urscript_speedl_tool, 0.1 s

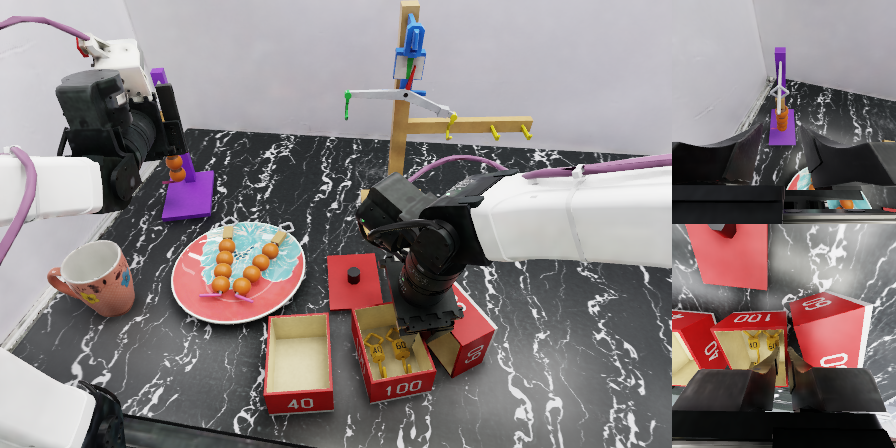R 95 504 325, -4 95 32, 99 -1 16, 14. L -293 345 593, -15 15 98, 99 0 16, 61. Camera 552, -1 68 73, 100 2 0

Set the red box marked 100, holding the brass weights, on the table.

speedl(in_tool([0.000, 0.004, -0.020, 0.00, 0.00, 0.00]), a=5) # right
rq_move(200) # right
speedl(in_tool([0.000, 0.000, 0.000, 0.00, 0.00, 0.00]), a=5) # left
rq_move(79) # left
